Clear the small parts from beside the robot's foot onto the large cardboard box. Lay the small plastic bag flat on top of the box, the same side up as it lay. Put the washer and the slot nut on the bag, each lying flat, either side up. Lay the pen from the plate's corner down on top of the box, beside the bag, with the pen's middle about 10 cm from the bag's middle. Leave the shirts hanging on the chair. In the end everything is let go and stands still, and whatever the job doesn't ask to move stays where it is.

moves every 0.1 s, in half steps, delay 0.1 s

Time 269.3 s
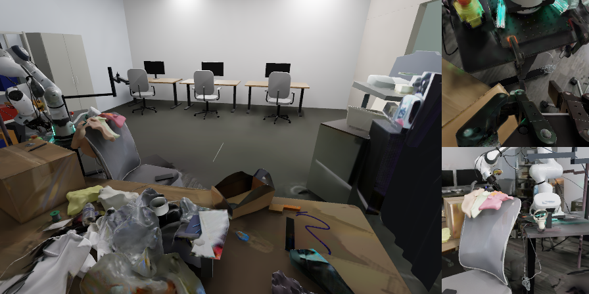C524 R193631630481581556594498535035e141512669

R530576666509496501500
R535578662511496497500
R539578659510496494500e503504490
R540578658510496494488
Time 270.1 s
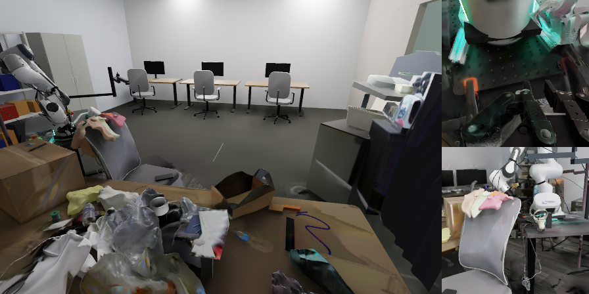C524 R200654675475576560590496543023e147511669

R543554613512500495500
R537546591512502495500
R533540575509502496500
R523532548507502495500
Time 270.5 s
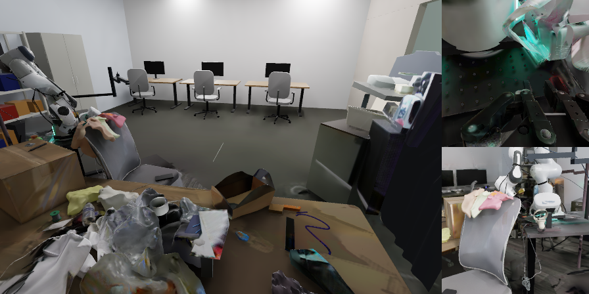C524 R204662691474574562589494544023e153514661

R518526529506502497500e502540450
R515518514505502499500
R515512506
R515508502
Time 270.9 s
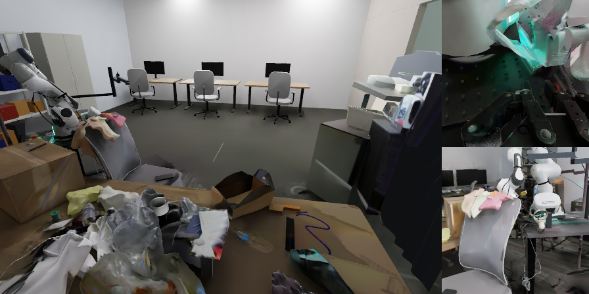C524 R205665697474573564589492545023e154517656

R517506498
R516506496
R516506496
R514504496
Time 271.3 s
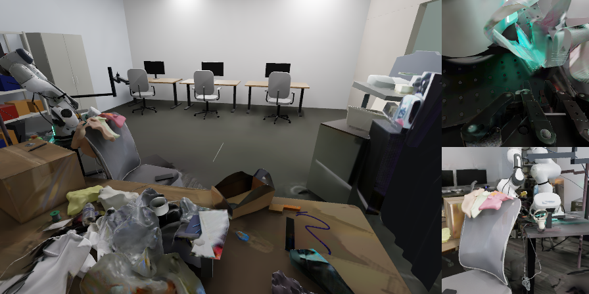C524 R205665697475573564589492544023e154518655

R511502497
R506502497
hold
hold
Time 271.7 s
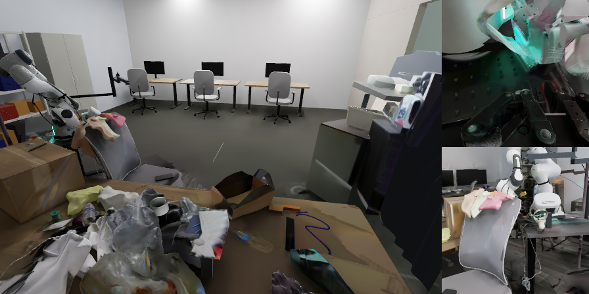C524 R207666696476572565590491544023e154520653

hold
hold
R497498501
R501498503500500500540
R504496505501502498540
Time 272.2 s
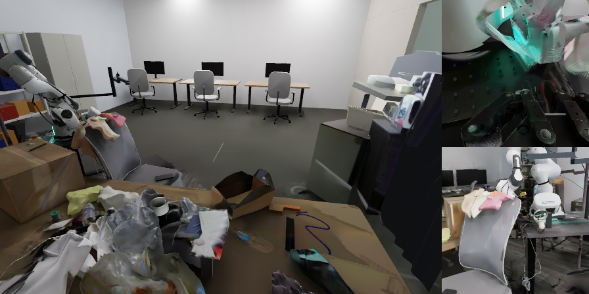C524 R207666696476572565590491543026e154520653

R509496508502502497540
R514494513503504495540
R520494517504504493540
R525494517506506494532
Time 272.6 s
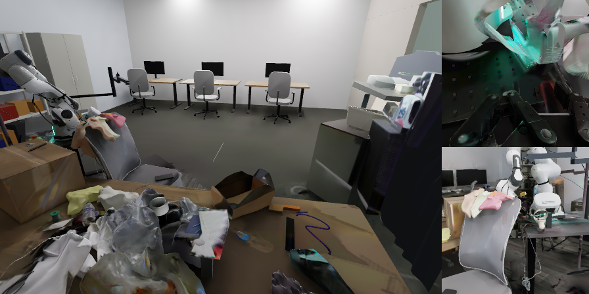C524 R207666697476572565590490543055e154521652

R528494519507508492524
R532494521507508492515
R535498520507508492507
R535500520508510491500e485526478
